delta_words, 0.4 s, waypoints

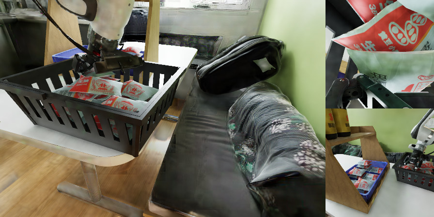R -247 221 590, -46 79 41, -73 -7 -68, 84. Camera 323, 2 51 86, 100 -4 0

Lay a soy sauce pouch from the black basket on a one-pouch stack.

R left 2 up 2 near 2 tipright 1 close 51
